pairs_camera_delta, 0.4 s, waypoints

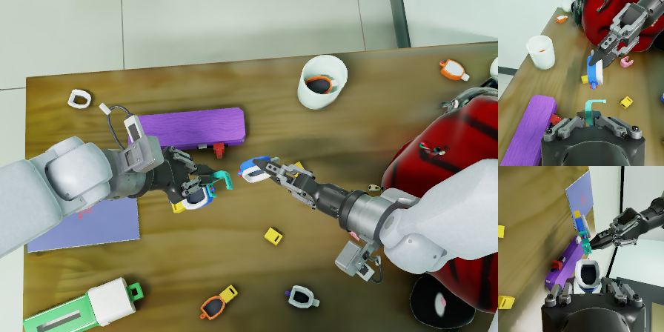R 24 2 1118, -77 -37 52, -39 -36 -85, 44. L -60 18 1142, 62 3 78, 30 91 -27, 11. Camera 1229, 0 -28 -96

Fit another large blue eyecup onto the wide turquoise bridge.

R: position x=-10 y=+5 z=-6 rotation rx=+12.6 ry=+2.5 rz=-8.5 grip=-44 | L: position x=+0 y=+0 z=+0 rotation rx=+0.0 ry=-0.1 rz=+0.0 grip=-11
